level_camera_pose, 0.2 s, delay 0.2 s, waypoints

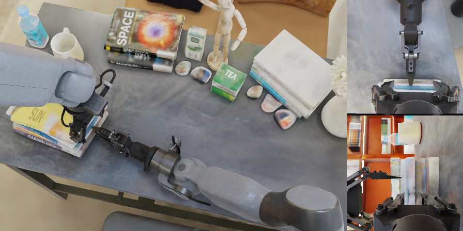R -220 1010 369, -88 8 46, 7 100 -3, 32. L -226 983 365, -1 100 0, -46 0 -89, 86. Camera 1077, 0 92 38, 100 0 0
R445753342412508546507600497032 L444746341499600500454500411086

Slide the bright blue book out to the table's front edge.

R441753344411509545508600497000 L439747344496600502454500411087
